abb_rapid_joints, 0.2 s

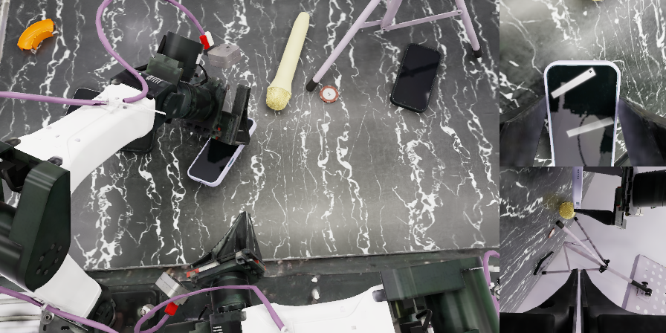R joints 96 117 76 -46 69 -23, 128 50 121, 93 12 -35, 28 39 88, 2. L joints -27 103 65 -24 25 -7, 313 64 61, 20 -58 -79, -48 -76 43, 75. Camera -5 35 798, 32 -1 -95, -5 -100 -1
T_ROB_R: MoveAbsJ [96.4,116.8,76.3,-46.3,69.3,-23.4], vmax, fine, tool0;
T_ROB_R: g_MoveTo 1.6;
T_ROB_L: MoveAbsJ [-26.6,102.6,65.2,-23.8,24.9,-7.4], vmax, fine, tool0;
T_ROB_L: g_MoveTo 75.3;

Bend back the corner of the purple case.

T_ROB_R: MoveAbsJ [94.8,116.7,75.3,-40.8,69.0,-27.8], vmax, fine, tool0;
T_ROB_R: g_MoveTo 2.7;
T_ROB_L: MoveAbsJ [-27.1,102.8,60.3,-14.7,29.7,-5.5], vmax, fine, tool0;
T_ROB_L: g_MoveTo 34.7;
